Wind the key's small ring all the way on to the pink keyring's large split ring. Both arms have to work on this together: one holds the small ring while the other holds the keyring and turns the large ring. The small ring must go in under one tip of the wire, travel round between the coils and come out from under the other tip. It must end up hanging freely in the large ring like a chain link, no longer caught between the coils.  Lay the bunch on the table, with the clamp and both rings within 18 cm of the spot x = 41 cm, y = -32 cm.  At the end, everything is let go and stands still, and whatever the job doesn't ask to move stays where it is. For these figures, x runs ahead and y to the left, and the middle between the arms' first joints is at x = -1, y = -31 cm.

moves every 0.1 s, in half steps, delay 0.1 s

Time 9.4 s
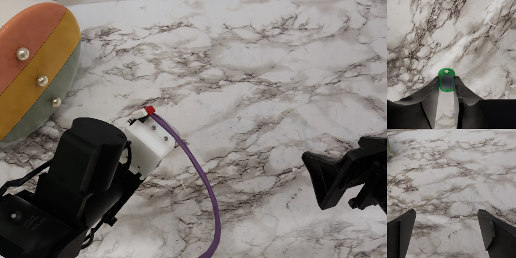C567 R544639308460528587591525534089 L470660300526575561572527436020

L531422515559536491490
L533422511559538489490
L537420509559540489490
L538418507561540489490
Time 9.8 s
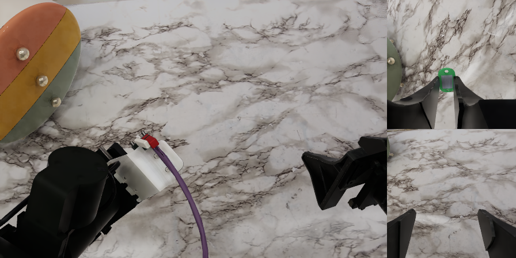C567 R544639308460528587591525534089 L472655300537561570561541432020

L540416507561542489490
L540416503561542489490
L540412501561542487490
R482494495504486500494 L538410499561542487490
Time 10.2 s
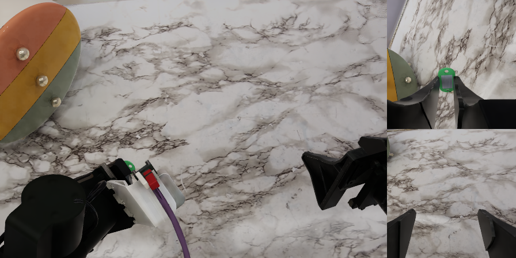C567 R544639308460528587591525534089 L475650301550545574549555433020

R463486491508470503494 L536408497561542487490
R447480486512456503490 L537406495561542489490
R439474485516448503494 L531406492561542489490
R435468485520446504491 L529404490561542487490
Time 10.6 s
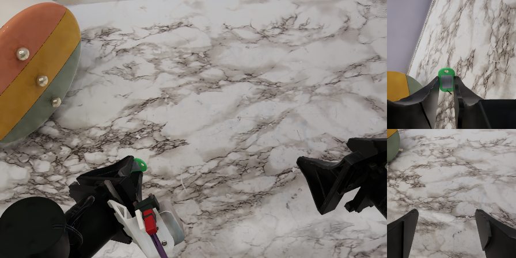C567 R540639307450528582586526543080 L480644300565529570538568437020

R433460485524444506494 L529402486561544487490
R433456485526442506491 L532404482544546481490
R435450485527442508494 L534404477528548476490
R435446485527440508491 L530420476504544472490
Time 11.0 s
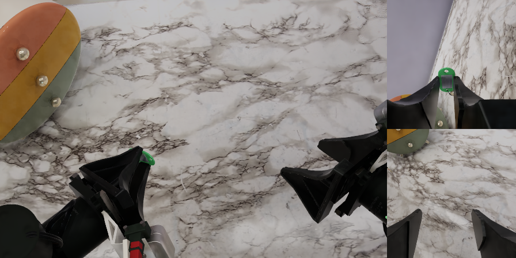C567 R532639304431523569573527564070 L483637300578515561530577444020

R435438485529440508495 L530424480488540469490
R435432485531440509491 L528432482475536468490
R437432483533442509494 L526452482460532471490
R437438481531442509491 L522472480452532474490
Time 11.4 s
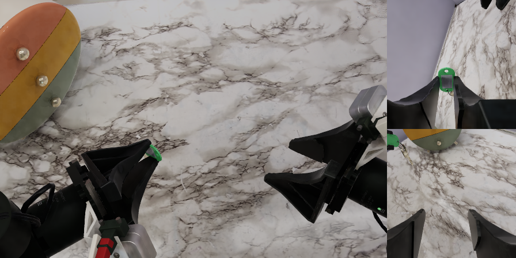C567 R523636302415517550553525581060 L487628299587507548529572437020

R438442479529442508495 L520478480448530476490
R439444479529440508491 L516480479446530476490
R436446475529440508494 L516478479446530476490
R436448471529438508491 L514478479448530476490
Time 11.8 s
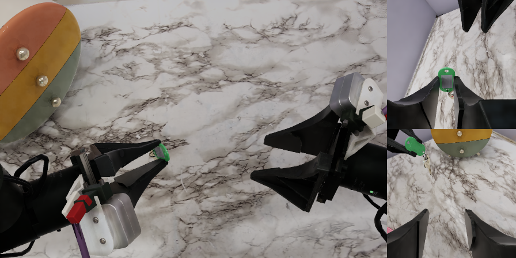C567 R516631302405510530531519593050 L490626298593507536527552419020

R440454469527442508494 L514476479452528476490
R454460472523454508500 L510478479461524481490
R460464475520460506494 L508476481467520483490
R466468477518466505494 L505472482475518484490
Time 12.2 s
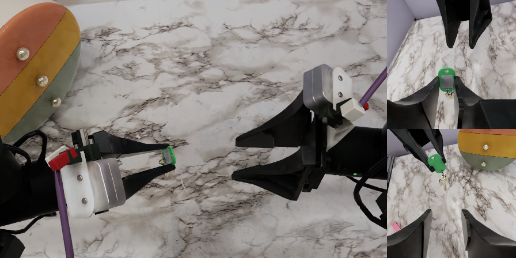C567 R509627299400505508508512599042 L492625296597506525522530407020

R467468483516470505500 L503470486479516486490
R471474484514474505500 L503472490481514486490
R473478484512476503500 L501470492485512487490
R479480486512480503500 L500470494491510489490
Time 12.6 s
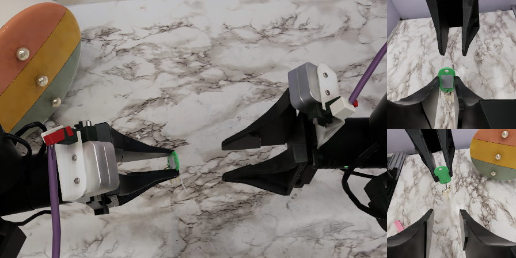C567 R505625297400503496496508600037 L494624294598504519518517403020

R485480491510484503500 L502468494483514485490
R489486491508488503500 L504462494473520482490
R491488493506492502500 L502464494477518484490
R490488495506494502500 L498468494487512489490
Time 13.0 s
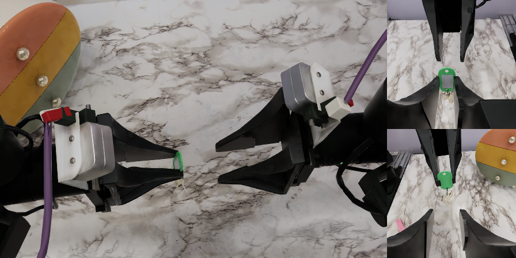C567 R504624296400503491491506599037 L495623293599501514514505401020

R490488495506494500500 L495468490497508492490
R492490495504494500500 L495470492503506492490
R496492498 L494472496504504494490
L494474496504504494490
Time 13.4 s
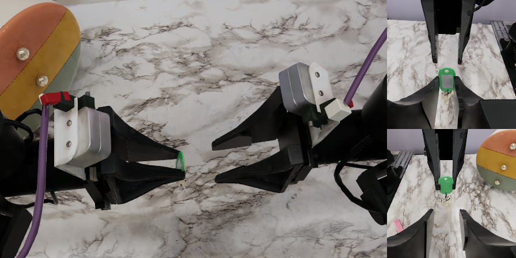C567 R503622296401502489489502599037 L495622292599499511511499401020

R500508500 L494480498504504496490
R500506500 L496482498
R500504500 L498488498
L500494500
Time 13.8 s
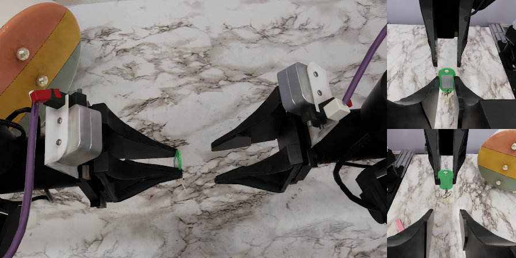C567 R503623296401502488488503599037 L495620292600497509509500400020

hold
hold
hold
R494498500502502500494
R488498497502502500494
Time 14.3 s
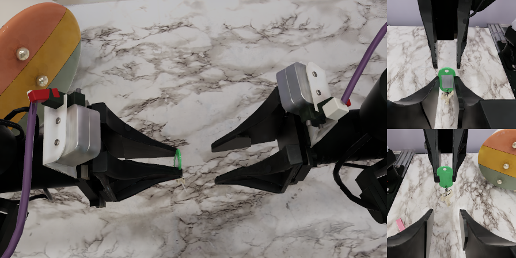C567 R503623296401503488488504599036 L495619292600497509509501400020

R486498497
R486498499500502500494
R486498503500504500494
R488498505500504500495
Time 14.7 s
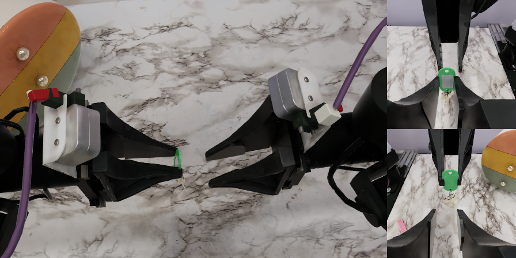C567 R501623294401503486486504599028 L495619292600497509509501400020

R484500505500504500493
R484502505500506500494
R483504507500506500500
R483504507500506500494
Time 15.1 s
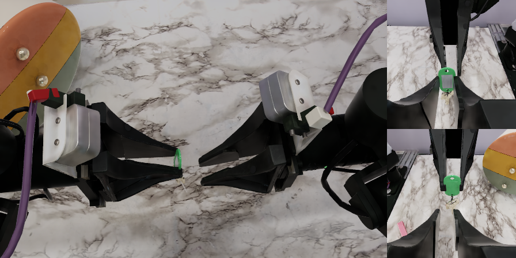C567 R498623293401503485485503599020 L495619292600497509509501400020

R483504507500506500494
R485502507500506500495
R487498507500506502500
R489498509502506502500
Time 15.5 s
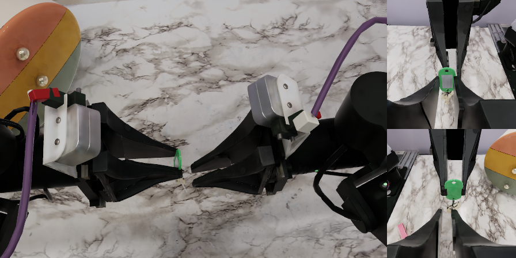C567 R496623292401503485485504599014 L495619292600497509509500400020

R489498511502506502500
R489496511502506502500
R487494509
R487492509502506502500
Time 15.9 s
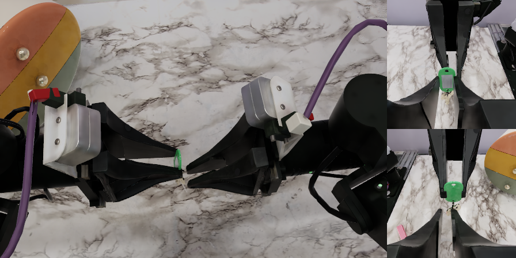C567 R495624292401503485486504599014 L495619292600497509509500400020

R489492509
R491494509
R493496511
R493496511
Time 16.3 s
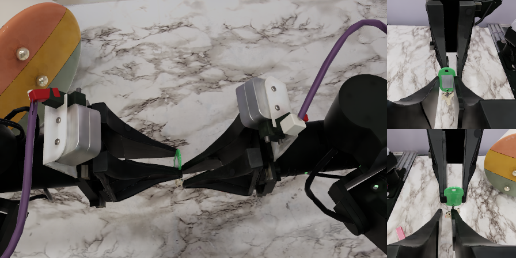C567 R493624292401503486486504599014 L495619292600497509509500400020

R493496509
R493496509
R493496507
R493496509
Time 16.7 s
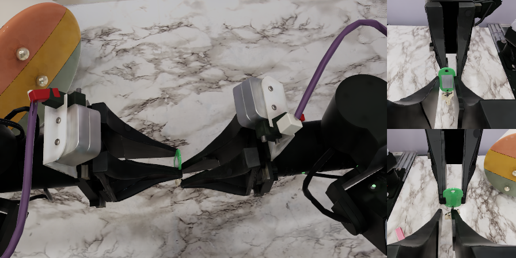C567 R493624292401503486486504599014 L495619292600497509509501400020

R493494509
R493494509
R493494509
R495496508
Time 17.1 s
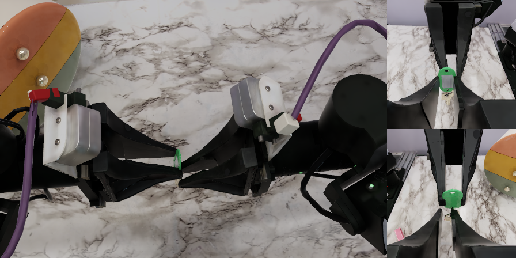C567 R492624292401503486486504599014 L495619292600497509509501400020

R497496508
R497496508
R497496508
R497496508
R498496506
R498496504
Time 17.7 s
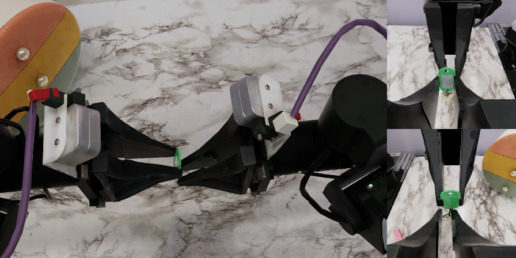C567 R492624293401503487488504599014 L495619292600497509509501400020

R498496502
hold
R500500500
hold
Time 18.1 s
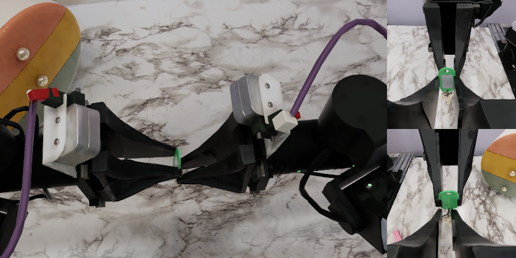C567 R492624293401503488488504599014 L494619292600497509509501400020

hold
hold
R500500500500500500494
R502500500500500500494
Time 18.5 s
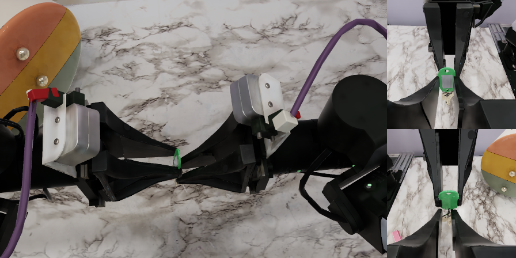C567 R492624293401503488488504599013 L494619292600497509509501400020

R502500500500500500487
R502502498500500500492
hold
R502502496
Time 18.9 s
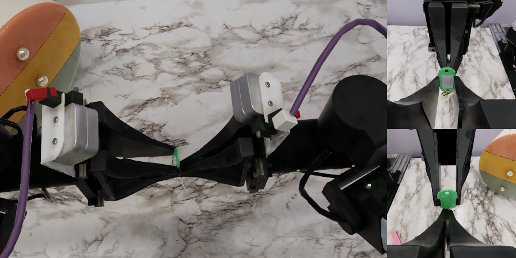C567 R491623294401503489490503599002 L494619292600497509509501400020

R502502496
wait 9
L498500500500500500507
L496500498
R500502498499498490499 L488502497
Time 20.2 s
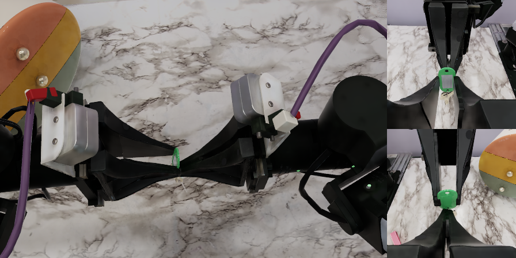C567 R491623294401502489490503599002 L494619292600497509509501400021

R500502498499498482499 L480502498
R498500498500498472499 L476506496500498500508
R498500498501500468499 L470508494
R500502496501502466499 L468514493500500500514
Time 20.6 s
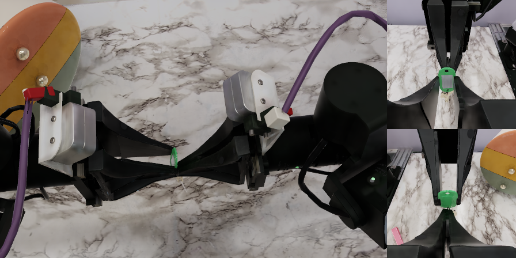C567 R491623294401509488488503599002 L493619292600497509509501400021

R504506496503502464499 L468522493
R506508500503504462499 L472530496
R504506500505504462499 L481532492498502500491
R504512500503504462499 L485528491
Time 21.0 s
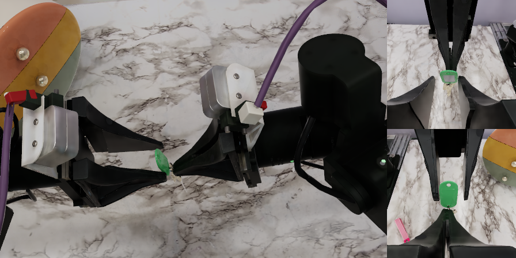C567 R491621293403522487488503599002 L490620293599497510510502401033

R504526500499504460499 L487524493
R506532502497504468499 L480522494498500500506
R506530502498502476499 L474524494496500502507
R508524503497502484499 L470524494494500502505
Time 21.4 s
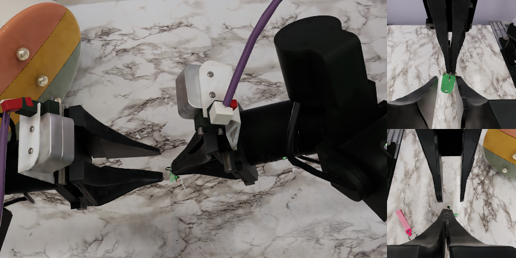C567 R490622293407535488489503599002 L489621292599496510510503401028

R504512504501502490499 L471522492
R499504508502502494499 L473522488
R497500508 L473520486
R498500506 L473518486
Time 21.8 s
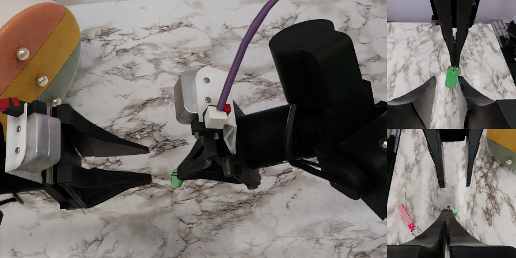C567 R491624293409539489489504599002 L485622293599496510511502401031

R498500504 L475518488
L483518489
L489516489
L493516489
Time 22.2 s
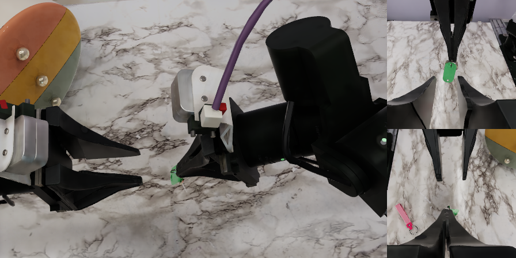C567 R491624293409540489490504599002 L483622292599496510510502401031

L493516491
L493516491
L493512493
L494506496
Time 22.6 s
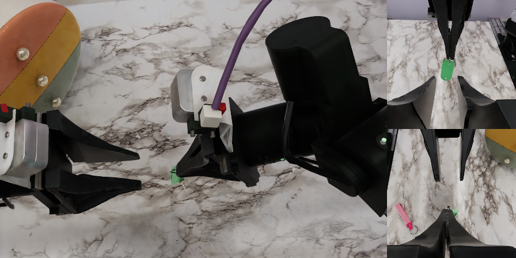C567 R491624293409540489490504599002 L482624291599497510510501400031

hold
hold
hold
hold
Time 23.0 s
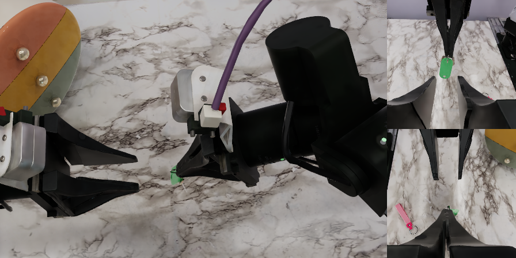C567 R491624293409540489490504599002 L482624291599497509510501400031

hold
R523498508500504500499 L508516495489492509500
R549498514500510500499 L515530487481482516500
R573496520500514500499 L522542482472474526500
R591496519498518500499 L528550480468470529500
R595494512498516500499 L525562484461468533500
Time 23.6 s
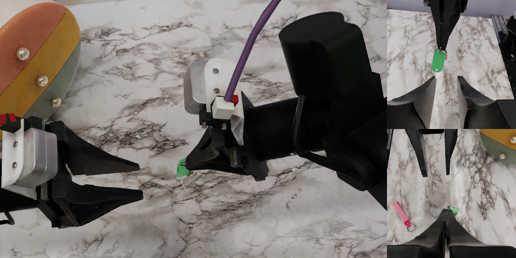C567 R496624297409541494495503600002 L484626288599503516516496401031

R592494505498514502499 L521566490459464535500
R588498501498512502499 L517564491461462537495
R588502501496512502499 L515554489463462537495
R588502499496512502499 L513546489465464537495
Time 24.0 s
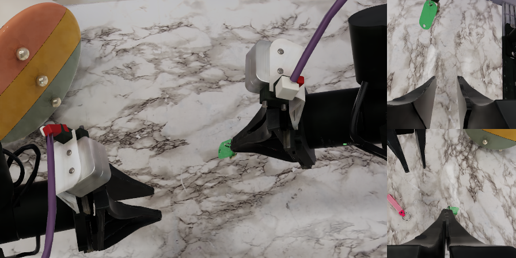C567 R509623302409541504506502600002 L488635284594522526531481407028

R586500499496510502499 L513538491465462535500
R587502497496510502499 L513534493465462533500
R585502495494510504499 L515534491465460533500
R559502487496506504499 L513534491465460533500
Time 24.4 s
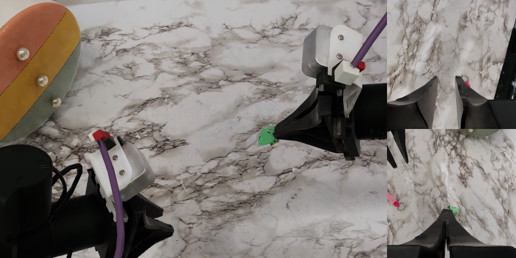C567 R522622306410542513515502599002 L491641280584542533547474416026

R532500480 L515536493465460533500
R510498475498496504499 L515542493463460535500
R502500472496494504499 L513546493463460535500
R502502474494494504499 L513546489463460535494
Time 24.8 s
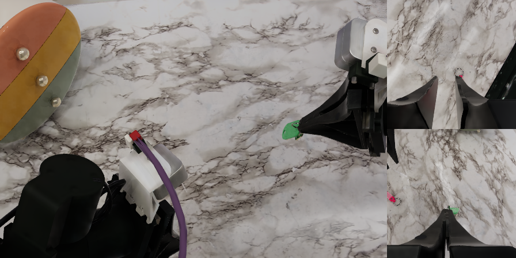C567 R528622307411542517519501598002 L494646277571560537563470428026

R502502476496496506499 L513544487465460535494
R504500480496496504499 L515544485465460535495
R503500486 L515544483465460533500
R502496496 L515546483465460533500
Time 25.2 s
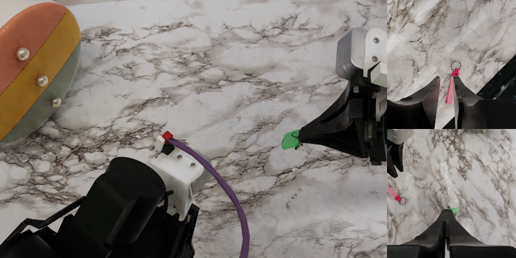C567 R528623304410541514516504599002 L497653274554576535577471443020

L514546479465460535500
L518546477467460535500
R502500504 L518548473467460535500
R502500504 L516552471467462535500
